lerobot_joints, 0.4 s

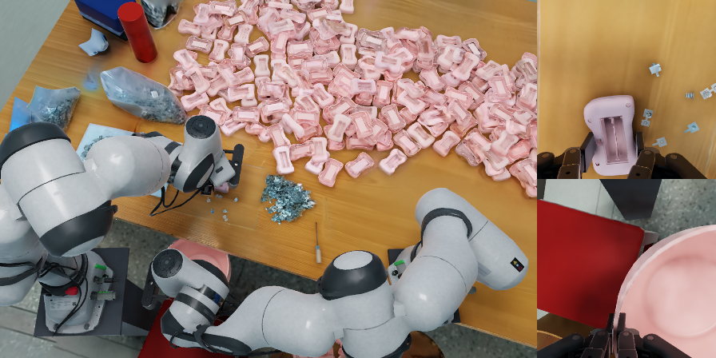R joints -48 -60 137 -96 60 130 -23, -66 177 -60, -9 0 -100, 99 -12 -9, 7. L joints 75 -21 -134 -145 -34 155 68, 268 116 16, 1 2 -100, -99 14 -1, 46. Camera -264 -29 1292, 39 -2 -92, -2 -100 1
{"right_j1.pos": -48.3, "right_j2.pos": -59.7, "right_j3.pos": 137.3, "right_j4.pos": -96.1, "right_j5.pos": 59.9, "right_j6.pos": 130.3, "right_j7.pos": -23.2, "right_grip.pos": 8, "left_j1.pos": 74.9, "left_j2.pos": -21.4, "left_j3.pos": -134.5, "left_j4.pos": -144.5, "left_j5.pos": -33.8, "left_j6.pos": 154.9, "left_j7.pos": 67.7, "left_grip.pos": 52}

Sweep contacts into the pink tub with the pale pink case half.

{"right_j1.pos": -48.3, "right_j2.pos": -59.7, "right_j3.pos": 137.3, "right_j4.pos": -96.1, "right_j5.pos": 59.9, "right_j6.pos": 130.3, "right_j7.pos": -23.2, "right_grip.pos": 0, "left_j1.pos": 66.7, "left_j2.pos": -15.0, "left_j3.pos": -130.6, "left_j4.pos": -151.7, "left_j5.pos": -29.8, "left_j6.pos": 158.2, "left_j7.pos": 61.3, "left_grip.pos": 52}
